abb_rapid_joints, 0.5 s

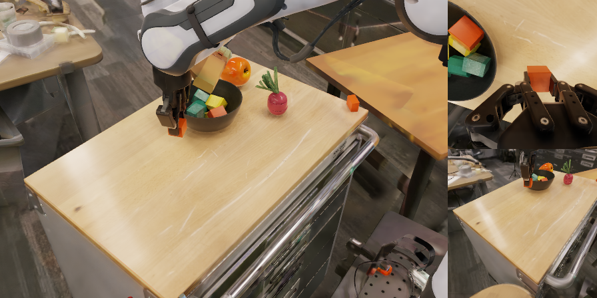R joints 4 15 -1 -111 -1 128 -22, 613 27 90, 3 -2 -100, -42 91 -3, 32. Camera 56 544 686, 48 -58 -66, -77 -64 0
MoveAbsJ [3.7,14.8,-1.0,-111.3,-0.9,127.9,-21.7], vmax, fine, tool0;
g_MoveTo 32.0;

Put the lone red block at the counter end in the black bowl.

MoveAbsJ [-0.4,22.3,-2.1,-98.0,1.8,120.1,-27.2], vmax, fine, tool0;
g_MoveTo 0.0;
